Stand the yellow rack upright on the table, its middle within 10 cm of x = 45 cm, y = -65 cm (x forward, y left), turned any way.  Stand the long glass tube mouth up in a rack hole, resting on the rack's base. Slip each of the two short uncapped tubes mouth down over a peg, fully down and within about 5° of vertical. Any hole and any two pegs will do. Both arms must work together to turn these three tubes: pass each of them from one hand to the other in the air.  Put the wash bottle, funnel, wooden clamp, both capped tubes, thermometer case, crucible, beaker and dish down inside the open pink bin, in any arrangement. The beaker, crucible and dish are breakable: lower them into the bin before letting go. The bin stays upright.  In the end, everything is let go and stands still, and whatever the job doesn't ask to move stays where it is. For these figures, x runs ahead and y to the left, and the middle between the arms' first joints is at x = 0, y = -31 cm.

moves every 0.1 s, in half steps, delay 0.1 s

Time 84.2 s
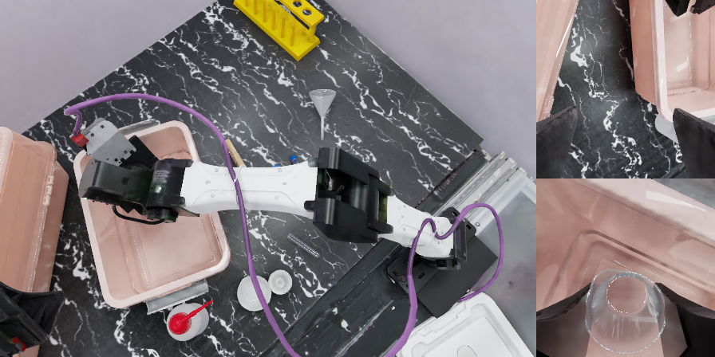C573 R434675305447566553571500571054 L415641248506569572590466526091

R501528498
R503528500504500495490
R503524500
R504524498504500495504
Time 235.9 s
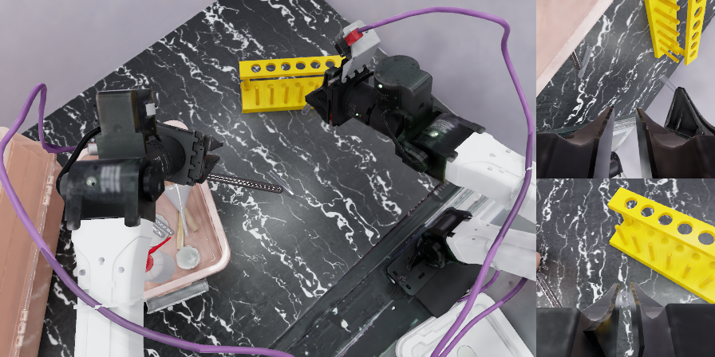C573 R520649337437540567577519561011 L478641306518583553523444580023

R527494589503510471491 L511552552512514544500
R530500588502512467491 L516558556512514547500
R527498576503510471491 L508556552509512545500
R523512559505510475491 L517562551507514548500
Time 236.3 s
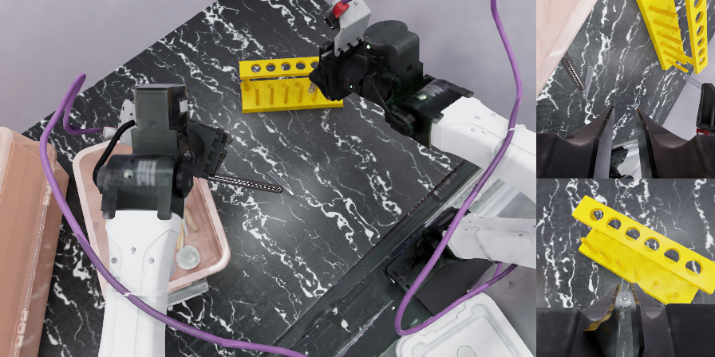C573 R522651350446548569581508558011 L481646311507582556537445575022

R519524542506508481491 L522566551503514552500
R515520529505506488491 L518550544505512544500
R509502523505506494491 L525560526496514539500
R507486519506504500491 L522570508489514535500
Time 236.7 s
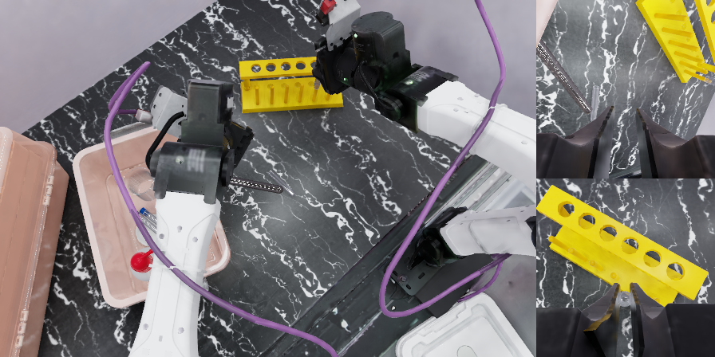C573 R525657355453554570583500556011 L488654316497582557551453572022

R505480515507504501491 L527580505484514534500
R504480514506504502491 L513572500484510528500
R501480514506504502491 L518576489482510524500
R502480513506504502491 L518566482482510521500
